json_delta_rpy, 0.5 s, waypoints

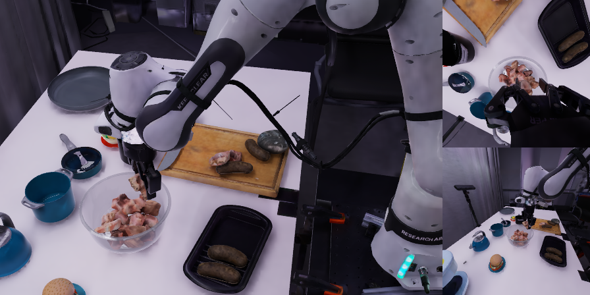R 590 -26 155, 2 0 -100, -68 74 -1, 58. Camera 260 712 970, 15 -74 -66, -98 -20 0

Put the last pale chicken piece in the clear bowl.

{"arm": {"position": {"x": 37.8, "y": 45.3, "z": -61.6}, "rotation": {"roll": 0.2, "pitch": 0.8, "yaw": -0.6}, "grip": 0.20}}
